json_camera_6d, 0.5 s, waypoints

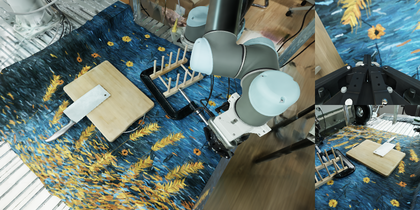R 201 156 655, -3 49 87, -54 -74 40, 1. Camera 655, 3 -49 -87
{"arm": {"position": [0.201, 0.156, 0.655], "rotation": [-0.843, 0.455, -0.287, -0.537, -0.745, 0.396], "gripper": 0.001}}

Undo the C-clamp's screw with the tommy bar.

{"arm": {"position": [0.220, 0.138, 0.644], "rotation": [-0.843, 0.453, -0.290, -0.536, -0.746, 0.395], "gripper": 0.024}}
